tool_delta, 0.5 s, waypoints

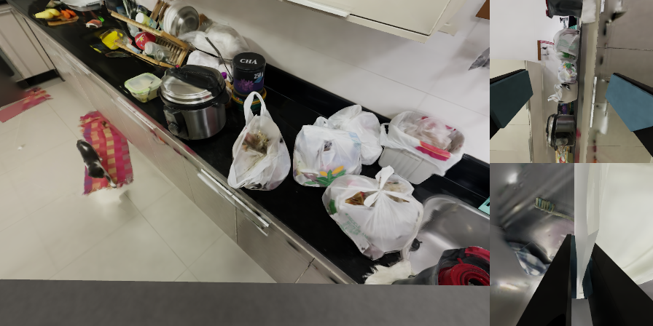R 755 855 167, 24 97 11, -35 -2 94, 4. L -156 648 77, 85 0 53, 0 100 0, 82. Base. Camera 927, 1 77 64, 100 -1 0

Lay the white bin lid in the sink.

R499502504500500500496 L500500500500500500500 B500500501
